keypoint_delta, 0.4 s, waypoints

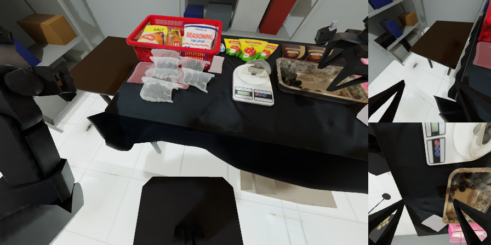R 411 220 285, 0 100 1, 30 -1 95, 99. L -395 233 282, -38 54 75, 93 18 33, 99. Base. Camera 380, 0 86 51, 100 0 0

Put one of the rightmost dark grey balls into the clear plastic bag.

R500500499499500502501498502 L500500500499498501499499500 B520499504
